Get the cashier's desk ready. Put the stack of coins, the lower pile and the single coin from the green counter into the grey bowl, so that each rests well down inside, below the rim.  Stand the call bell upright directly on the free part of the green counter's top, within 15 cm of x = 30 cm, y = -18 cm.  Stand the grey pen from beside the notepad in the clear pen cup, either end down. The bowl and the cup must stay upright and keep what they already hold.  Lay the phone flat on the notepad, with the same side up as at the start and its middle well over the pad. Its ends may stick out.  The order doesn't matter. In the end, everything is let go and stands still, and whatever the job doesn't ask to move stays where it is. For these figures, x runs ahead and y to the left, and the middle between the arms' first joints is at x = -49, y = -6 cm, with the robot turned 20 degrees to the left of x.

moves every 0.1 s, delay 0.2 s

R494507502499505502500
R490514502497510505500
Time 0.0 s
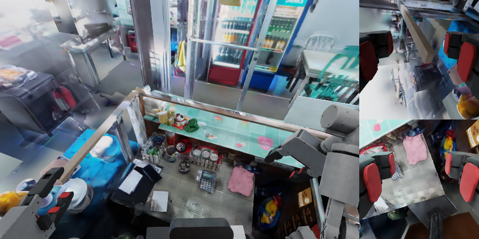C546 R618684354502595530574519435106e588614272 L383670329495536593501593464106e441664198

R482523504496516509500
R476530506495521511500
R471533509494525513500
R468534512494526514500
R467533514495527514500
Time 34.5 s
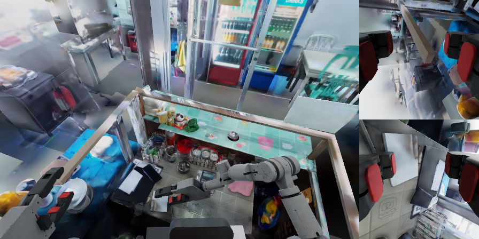C546 R476782357423564505437423505106e584649331 L383670329495536593501593464106e441664198

R501513499e512513512
R501507489e517507511
R503501482
R503500479
R503500478
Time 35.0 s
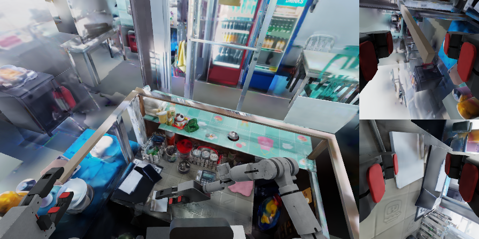C546 R478787356423563506437423505105e588655336 L383670329495536593501593464106e441664198

R503500478e513501504
R503500478e511501504
R503496481
R503493484
R507488484500502502500
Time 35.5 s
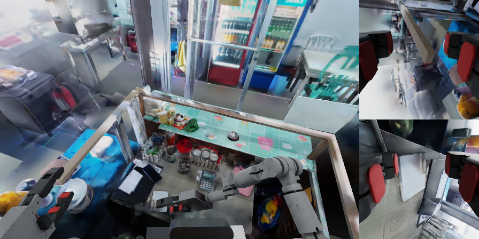C546 R479787344423563506437423505105e592654337 L383670329495536593501593464106e441664198

R511484485501505504500
R516491478502508508500
R521501473502510511500e496547519
R522503472502512512500e501575526
R523505471502512511500
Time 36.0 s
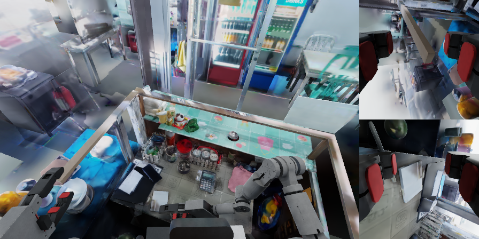C546 R486783333418556513444417507106e591658336 L383670329495536593501593464106e441664198

R521507473502512512500
R521514471502512512500e509631489
R512521478503512513500e514623470
R506531482503511513500
R501529493505509511500
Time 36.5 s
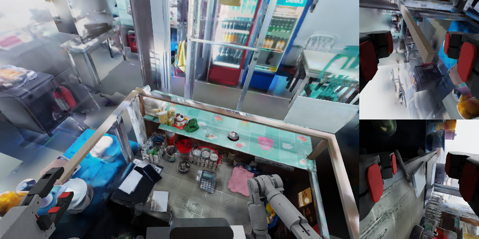C546 R497789318413534536469406512106e592713338 L383670329495536593501593464106e441664198

R498529494504507509500
R499517496501504505500
R500504499
hold
hold
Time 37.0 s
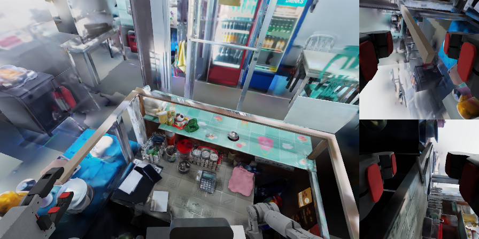C546 R498800315414521546482402511106e595742322 L383670329495536593501593464106e441664198

hold
R494504507
R487507513500502500500
R485507514
R486507512
R488505509
R489503507e503502500
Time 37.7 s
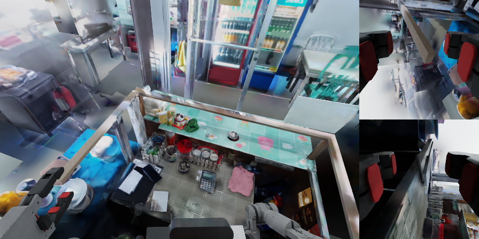C546 R492803320415521548482402511106e593741323 L383670329495536593501593464106e441664198

R494502503500501500460e505503499
R498500501500501500460
R500500499500500500460
R500500500500500500460
R500500500500500500473
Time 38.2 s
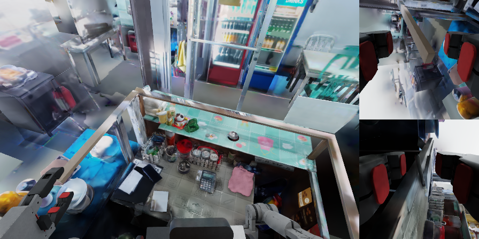C546 R489803322415520549483402511049e593741323 L383670329495536593501593464106e441664198

R500500500500500500476
hold
hold
hold
hold
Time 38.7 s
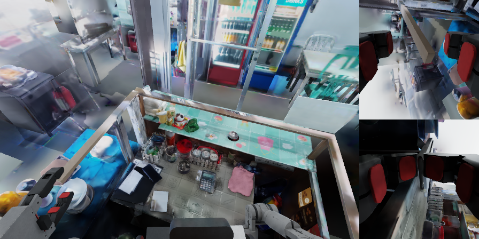C546 R489803322415520549483402510002e593741323 L383670329495536593501593464106e441664198

hold
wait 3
R501485502
R502471504
R502464512499502500499
R503462521497503501499
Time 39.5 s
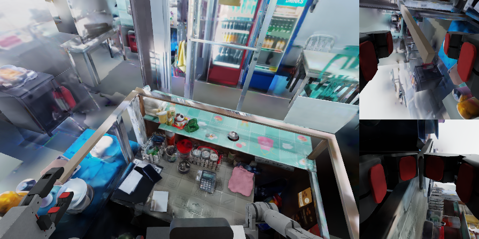C546 R489800322415521548482402512002e594738325 L383670329495536593501593464106e441664198

R504468535493506502499e515472524
R504475546490508503499e519469525
R504476550489509503499
R505478550489509502499
R504478550488510503499
